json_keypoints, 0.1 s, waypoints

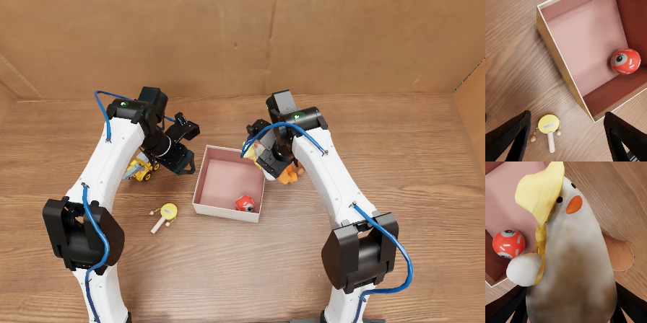R 412 -128 177, 18 10 -98, 74 -66 7, 63. L 412 119 161, -2 -34 -94, -59 -76 28, 67. Camera 51 -33 903, 44 -1 -90, -2 -100 0
{"right": {"points": [390.6, -139.2, 294.0, 381.5, -100.1, 173.6, 443.2, -155.2, 179.6]}, "left": {"points": [413.9, 159.5, 273.8, 386.2, 85.8, 173.3, 437.6, 151.8, 148.5]}}

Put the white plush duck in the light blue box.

{"right": {"points": [400.0, -67.9, 293.8, 398.3, -29.1, 173.8, 449.4, -86.7, 179.3]}, "left": {"points": [422.8, 230.8, 276.0, 406.4, 164.4, 168.0, 460.8, 232.3, 153.9]}}
